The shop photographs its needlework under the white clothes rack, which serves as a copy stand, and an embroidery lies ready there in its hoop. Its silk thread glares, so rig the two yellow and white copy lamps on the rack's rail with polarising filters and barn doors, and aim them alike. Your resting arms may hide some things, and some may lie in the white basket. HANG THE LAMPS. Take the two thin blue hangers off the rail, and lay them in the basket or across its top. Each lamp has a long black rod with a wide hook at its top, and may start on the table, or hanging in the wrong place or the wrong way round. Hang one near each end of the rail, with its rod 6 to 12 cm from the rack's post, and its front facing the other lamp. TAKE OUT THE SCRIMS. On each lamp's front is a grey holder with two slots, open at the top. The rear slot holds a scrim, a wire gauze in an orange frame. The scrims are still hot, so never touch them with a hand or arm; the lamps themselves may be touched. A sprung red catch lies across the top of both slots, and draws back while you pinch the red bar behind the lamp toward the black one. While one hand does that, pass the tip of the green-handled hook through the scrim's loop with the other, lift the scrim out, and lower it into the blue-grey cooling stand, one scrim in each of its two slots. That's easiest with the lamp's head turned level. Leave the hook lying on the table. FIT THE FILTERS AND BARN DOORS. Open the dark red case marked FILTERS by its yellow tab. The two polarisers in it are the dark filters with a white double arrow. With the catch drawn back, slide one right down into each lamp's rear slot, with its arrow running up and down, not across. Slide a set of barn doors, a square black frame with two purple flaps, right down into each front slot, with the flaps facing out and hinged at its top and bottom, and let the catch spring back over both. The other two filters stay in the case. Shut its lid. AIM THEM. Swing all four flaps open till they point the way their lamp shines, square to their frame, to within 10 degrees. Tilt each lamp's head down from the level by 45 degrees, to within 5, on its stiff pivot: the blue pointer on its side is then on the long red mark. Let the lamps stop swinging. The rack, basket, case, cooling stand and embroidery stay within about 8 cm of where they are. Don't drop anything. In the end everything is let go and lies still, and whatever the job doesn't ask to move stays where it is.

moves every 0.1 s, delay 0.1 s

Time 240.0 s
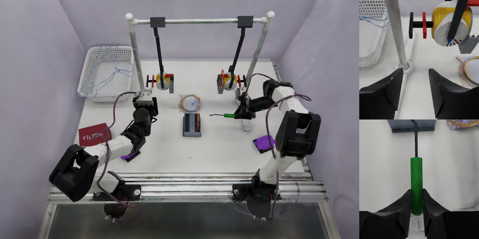C560 R567711377420559510512499599016 L468696391503507600600500497042

R489497492497524498490
R488505496498526498490
R490510501499529498490
R491511503501531498490
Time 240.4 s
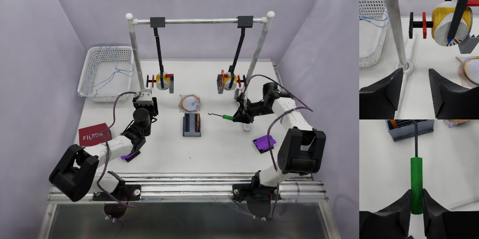C560 R563712371424561523532504595016 L468696391503507600600500497042

R490509506503532498490
R490507508504532498490
R491504511505533498490
R492503512505534499490
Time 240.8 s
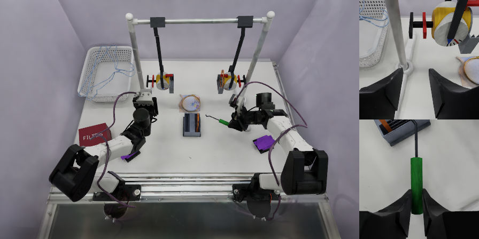C560 R558717367434564538554505584016 L468696391503507600600500497042

R493501512504535499490
R493499511504536500490
R493498511504536501490
R493498509503537502490
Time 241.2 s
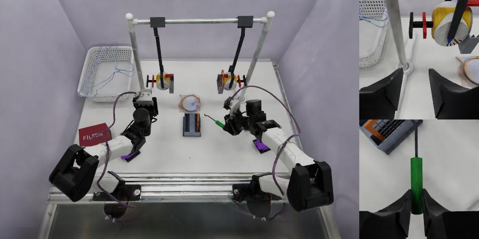C560 R554719365447568551573505568016 L468696391503507600600500497042

R494502508502538502490
R493505507502538502490
R495509503503539501490
R496511500503539500490
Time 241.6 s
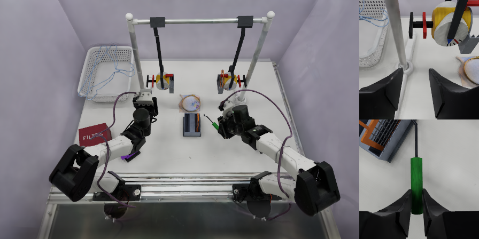C560 R548722363463571559588506547016 L468696391503507600600500497042

R497512499506539500490
R497512499508539500490
R498515501512537501490
R498516504514535502490
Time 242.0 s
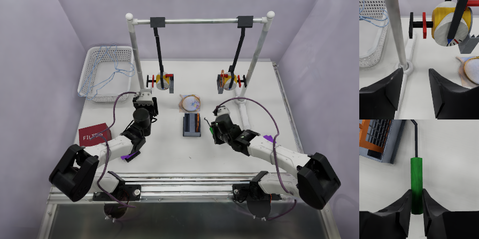C560 R543728358482573565597502524016 L468696391503507600600500497042

R503511508514528503490
R505508513514522504490
R506504515513516505490
R504506514512511505490
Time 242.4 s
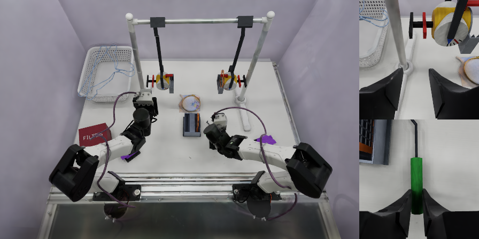C560 R544734357495571570600500507016 L468696391503507600600500497042

R503506511510508504490
R502504512510507503490
R502501513510507503490
R503501514510507502490
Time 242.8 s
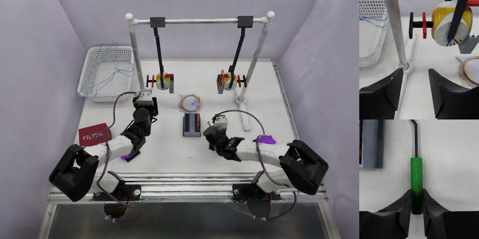C560 R544738357496570571600500505016 L468696391503507600600500497042

R505502513509507502490
R506503513509506501490
R507503510508506501490
R507502507506505500490
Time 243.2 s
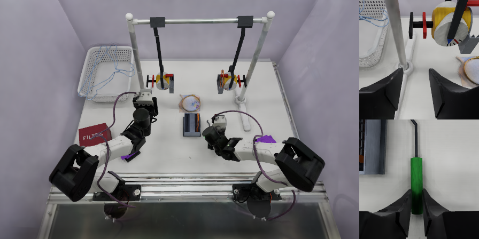C560 R543738360496568574600502504017 L468696391503507600600500497042

R508502505505505500490
R509502504505505499490
R509502504505505499490
R509502504505504499490
